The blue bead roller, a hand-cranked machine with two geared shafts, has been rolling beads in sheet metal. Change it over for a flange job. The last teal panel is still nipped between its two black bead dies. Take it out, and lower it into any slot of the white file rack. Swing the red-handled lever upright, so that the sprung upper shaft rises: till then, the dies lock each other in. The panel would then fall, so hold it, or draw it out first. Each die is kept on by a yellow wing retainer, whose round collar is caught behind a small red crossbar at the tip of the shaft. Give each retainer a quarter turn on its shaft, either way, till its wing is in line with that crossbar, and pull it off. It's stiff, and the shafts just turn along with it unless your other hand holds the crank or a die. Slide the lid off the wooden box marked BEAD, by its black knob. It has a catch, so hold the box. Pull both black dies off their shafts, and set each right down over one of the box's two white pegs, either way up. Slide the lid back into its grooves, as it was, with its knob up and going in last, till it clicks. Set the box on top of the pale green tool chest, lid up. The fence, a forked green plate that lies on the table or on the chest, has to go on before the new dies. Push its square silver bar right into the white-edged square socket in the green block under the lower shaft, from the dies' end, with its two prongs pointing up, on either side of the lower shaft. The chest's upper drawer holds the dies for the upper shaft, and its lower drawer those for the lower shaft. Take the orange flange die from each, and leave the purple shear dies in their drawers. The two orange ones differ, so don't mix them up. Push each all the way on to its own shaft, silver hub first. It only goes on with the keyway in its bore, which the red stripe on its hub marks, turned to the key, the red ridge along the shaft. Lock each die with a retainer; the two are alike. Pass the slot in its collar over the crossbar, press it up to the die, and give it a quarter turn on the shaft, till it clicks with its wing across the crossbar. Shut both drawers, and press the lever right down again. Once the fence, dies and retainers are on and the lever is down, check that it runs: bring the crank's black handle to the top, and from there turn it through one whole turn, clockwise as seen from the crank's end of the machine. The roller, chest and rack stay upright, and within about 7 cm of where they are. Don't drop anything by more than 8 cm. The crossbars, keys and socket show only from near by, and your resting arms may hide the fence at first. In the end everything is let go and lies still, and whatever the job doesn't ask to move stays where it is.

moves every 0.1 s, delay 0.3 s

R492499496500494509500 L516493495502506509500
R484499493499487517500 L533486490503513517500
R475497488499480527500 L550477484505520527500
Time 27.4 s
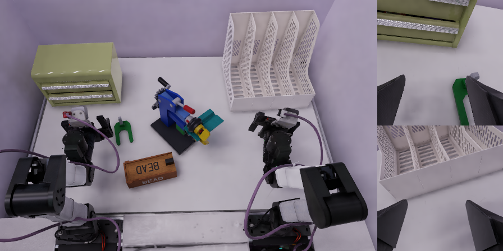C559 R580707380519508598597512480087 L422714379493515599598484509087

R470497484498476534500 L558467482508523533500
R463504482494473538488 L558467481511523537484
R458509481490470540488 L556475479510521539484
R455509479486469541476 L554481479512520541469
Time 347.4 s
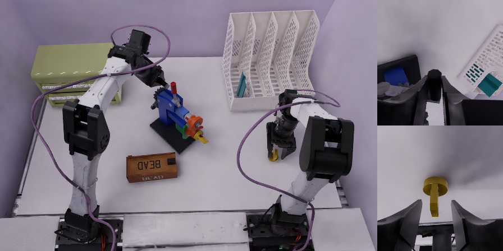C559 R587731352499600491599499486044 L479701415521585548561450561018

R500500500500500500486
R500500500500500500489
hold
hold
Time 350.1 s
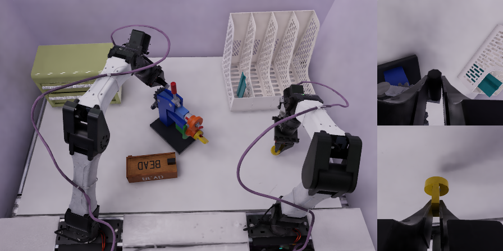C559 R587722354502600508599499487009 L479701415521585548561450561018

R466481503527464489492
R466480504529464489492
R464478505531466490492
R462476506532467491492
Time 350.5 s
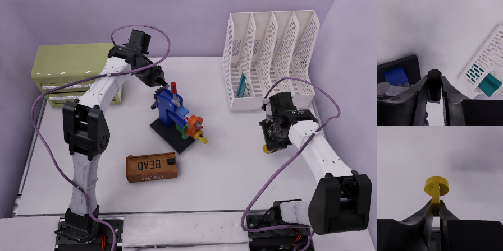C559 R576714350502595532598492518009 L479701415521585548561450561018

R460474506533468493492
R460473507534469493492
R459472507535470494492
R458470507536470495492
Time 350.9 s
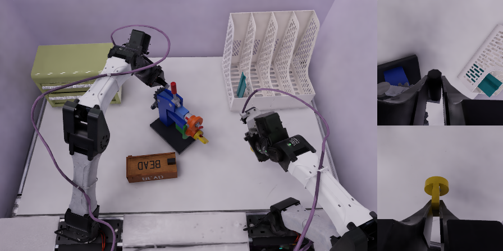C559 R564708347491581557584475548009 L479701415521585548561450561018

R455467506538471498492
R452464505539473500492
R448460504540474504492
R446457503540475507492
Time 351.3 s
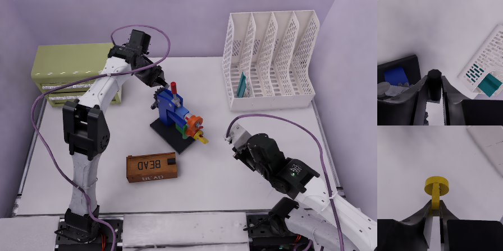C559 R552703344471562573563455563009 L479701415521585548561450561018

R452460508535480508492
R456462510531484509492
R463470516523490509492
R466480518516493508492
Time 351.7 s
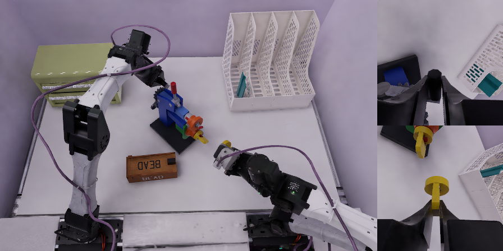C559 R538698342448537577544435561009 L479701415521585548561450561018

R471487517510495506492
R476488516508496507492
R484485511507497507492
R488483507507497508492
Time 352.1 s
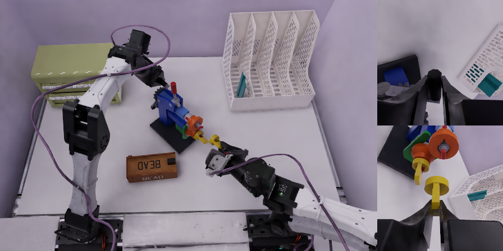C559 R529696346440522577541426553009 L479701415521585548561450561018

R491486504505498506492
R493489503504498504492
R494492503503498503492
R494493503503498503492
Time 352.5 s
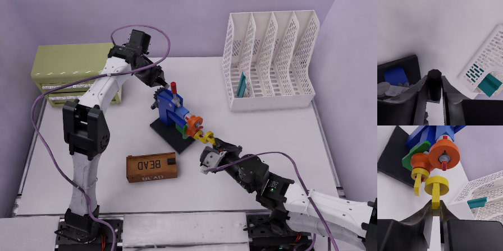C559 R526695348438519576542425552009 L479701415521585548561450561018

R495493502503499503492
R496494501503499502492
R498495500
R499498500
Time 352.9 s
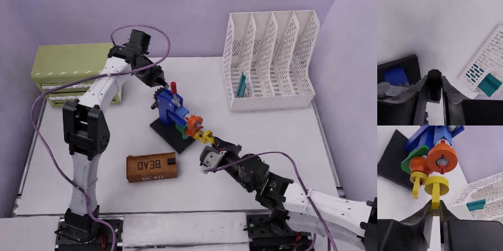C559 R525694349437517576542425551009 L479701415521585548561450561018

hold
R500502499
R500503499
R500502500
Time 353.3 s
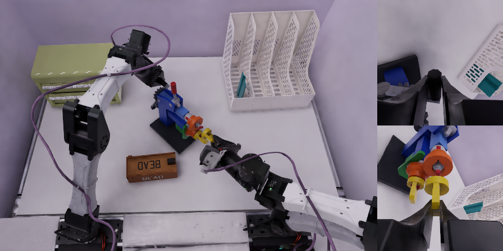C559 R524692349436513576544425550009 L479701415521585548561450561018

R501502500
R501502500
hold
R498502504502500498492
R497504508504500496492
R496503510505499495492
R496500511507499496492
R497493508506499500492
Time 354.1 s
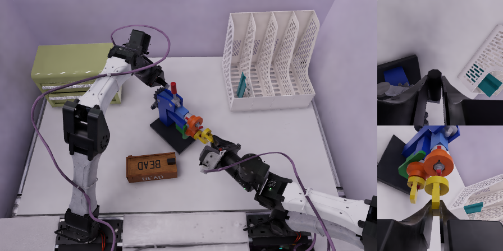C559 R524693350436514576542424549009 L479701415521585548561450561018

R497491505505499501492
R499491502504499502492
R499492502503500502492
R500493502502500502492
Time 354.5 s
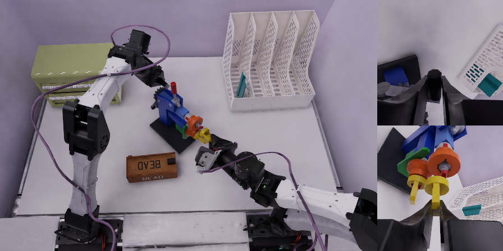C559 R523696352437516576537420547009 L479701415521585548561450561018

R500494502
R501496502
R500496501
R500497500
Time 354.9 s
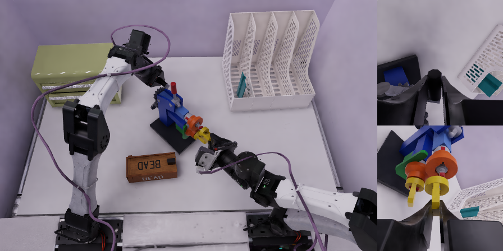C559 R523695352436514576537419546009 L479701415521585548561450561018

hold
hold
hold
hold
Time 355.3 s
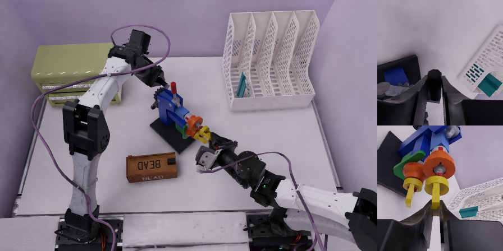C559 R523694353436513576538419545009 L479701415521585548561450561018

hold
hold
R500499500
R499499501
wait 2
R499500502
R498499502
R498499502
R498499503
R498499503
R498498502
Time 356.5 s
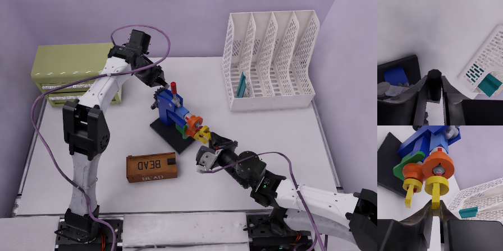C559 R523694353436512576538419545009 L479701415521585548561450561018

R498497502
R498496502
R498496502
R498497502
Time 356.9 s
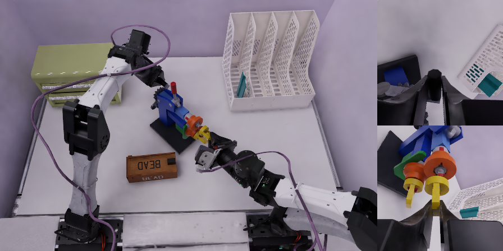C559 R522694353436514576537419546009 L479701415521585548561450561018

R499498501
R499499501
hold
R499500501
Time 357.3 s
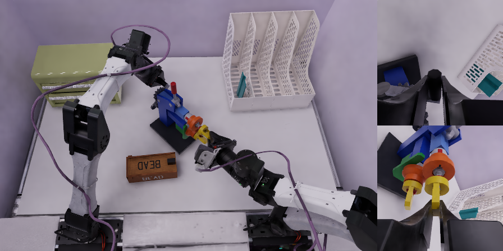C559 R522694354436513576538419546009 L479701415521585548561450561018

hold
R499501501
R499500501
R499500501
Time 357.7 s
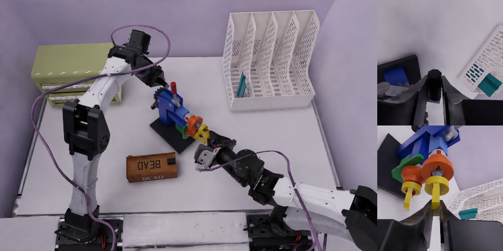C559 R522693354436512576538419545009 L479701415521585548561450561018

R498500502
R498501502
R497501503
R497501503
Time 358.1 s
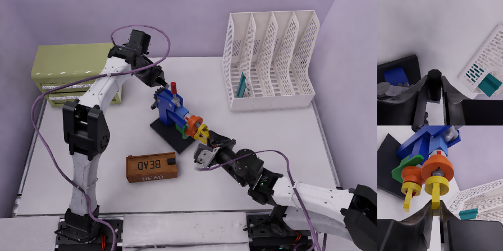C559 R521693354436512576538419545009 L479701415521585548561450561018

R496502503
R495502504
R494502505501500500492
R495502504
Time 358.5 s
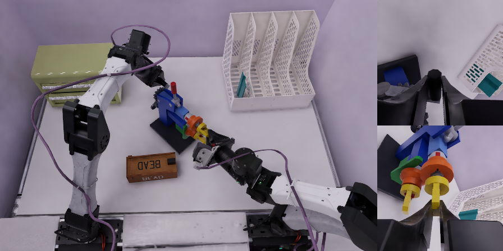C559 R521693355436512576538420545009 L479701415521585548561450561018

R494502505
R494502505
R495502505
R495502504
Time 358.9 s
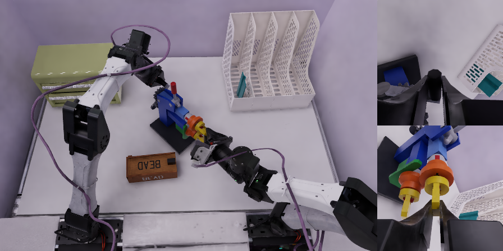C559 R519694357436511576539419544009 L479701415521585548561450561018

R500500500500500500492
R500500500
hold
hold
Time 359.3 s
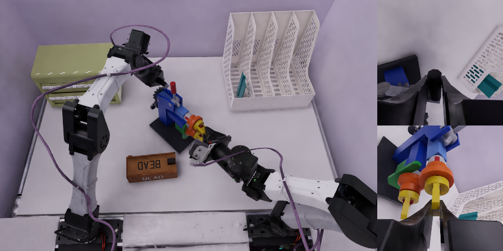C559 R518694358437511577539419544009 L479701415521585548561450562019

R499501499494500505492
R499501499488500511492
R498502499482500518492
R497503499477500522492
R497503499475500525492
R497502498474500526492
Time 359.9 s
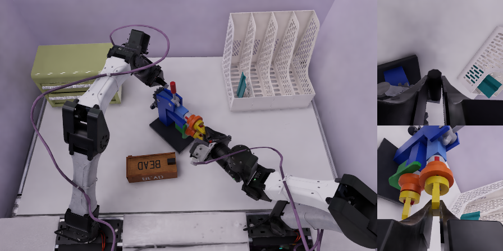C559 R518694358437511577543423547009 L478701415521585548561450562019

R497502498473501527492
R496502498473501527492
R496502498473501527492
R496502498472501527492
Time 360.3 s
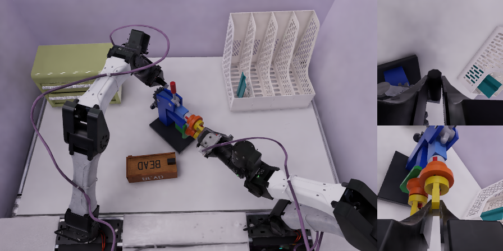C559 R518694358434512575557444560009 L478701415521585548561450562019

R496502498472501527492
R495502497472501527492
R495502497472501527492
R495501497472502527492
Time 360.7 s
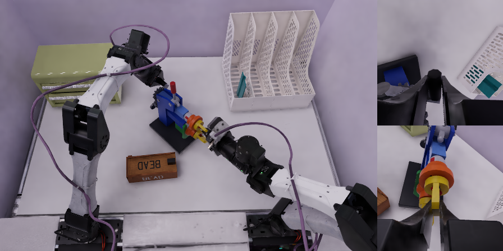C559 R518694358432513573568474568009 L478701415521585548561450562019

R495501497472501527492
R495501497473501527492
R495501497473501527492
R495501497473501527492
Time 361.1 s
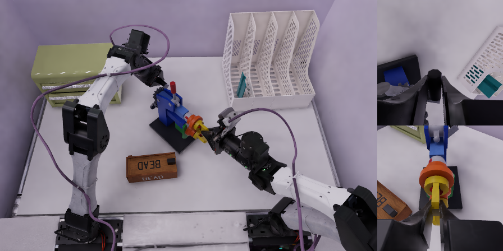C559 R518694357431513571572507569009 L478701415521585548561450562019

R495501497475501526492
R495501497476501525492
R495501497482501520492
R496501497487501515492
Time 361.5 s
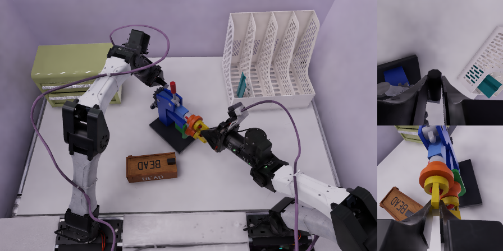C559 R518694357429514569568540562009 L478701415521585548561450562019

R496501497492500509492
R497501498495501506492
R497501498497500504492
R498501499498500503492
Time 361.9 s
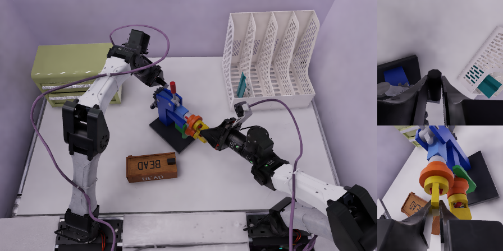C559 R518694357428513568560560552009 L478701415521585548561450562019

R498501498499500503492
R498502499
R498502499
R498502499
